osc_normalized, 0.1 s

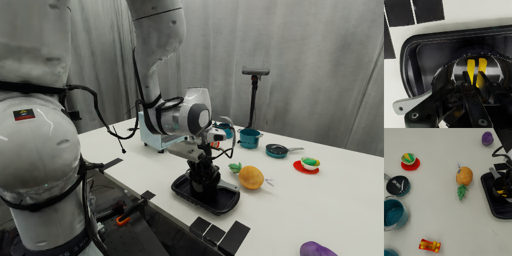R 416 39 58, 2 -11 -99, -13 99 -12, 18. Camera 29 -383 494, 58 73 -36, 78 -62 -1

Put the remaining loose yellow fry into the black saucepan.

[0.000, 0.001, 0.019, 0.000, 0.000, 0.000, 0.51]
